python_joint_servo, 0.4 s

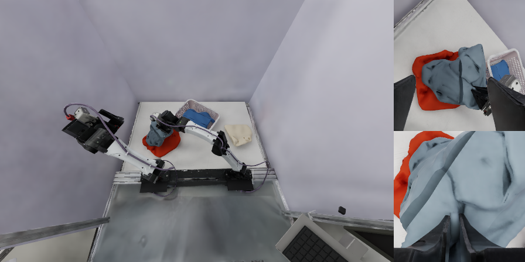R joints 61 136 135 -38 -7 -10, 288 249 195, 27 74 -61, 95 -29 7, 10. L joints 65 63 101 -75 42 -9, 187 430 420, 86 27 -44, 48 -71 52, 87. Camera -177 32 955, 51 -4 -86, -3 -100 3
right.servo_j([1.070, 2.373, 2.353, -0.655, -0.119, -0.177])
right.gripper.move(0.010)
left.servo_j([1.139, 1.097, 1.771, -1.307, 0.737, -0.163])
left.gripper.move(0.087)

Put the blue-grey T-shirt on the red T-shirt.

right.servo_j([1.036, 2.349, 2.132, -0.535, -0.172, -0.232])
right.gripper.move(0.000)
left.gripper.move(0.088)
